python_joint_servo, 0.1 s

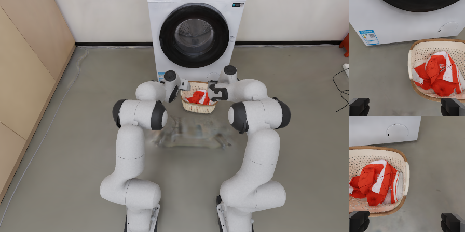R joints 0 29 1 -107 -8 155 63, 700 -233 306, 33 -4 -94, -16 -99 -1, 78. L joints -9 35 -4 -103 10 167 34, 722 73 303, 47 -10 -88, -18 -98 2, 78. Camera -200 39 1307, 57 4 -82, 2 -100 -3
right.servo_j([0.006, 0.504, 0.022, -1.875, -0.145, 2.708, 1.094])
right.gripper.move(0.078)
left.servo_j([-0.165, 0.607, -0.067, -1.803, 0.173, 2.907, 0.590])
left.gripper.move(0.078)

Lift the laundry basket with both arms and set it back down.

right.servo_j([0.023, 0.625, 0.003, -1.738, -0.159, 2.695, 1.115])
left.servo_j([-0.198, 0.758, -0.042, -1.605, 0.180, 2.856, 0.571])
